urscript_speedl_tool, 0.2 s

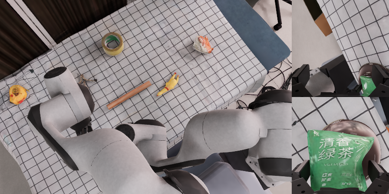R -58 1117 62, 3 100 0, 2 0 -100, 79. L -214 961 50, 15 81 -57, -2 57 82, 85. Camera 1184, 0 97 23, 100 0 0

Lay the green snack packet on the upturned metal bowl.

speedl(in_tool([-0.001, 0.003, 0.016, 0.00, 0.00, 0.00]), a=5) # right
rq_move(18) # right
speedl(in_tool([0.000, 0.000, 0.000, 0.01, -0.01, 0.00]), a=5) # left
rq_move(1) # left
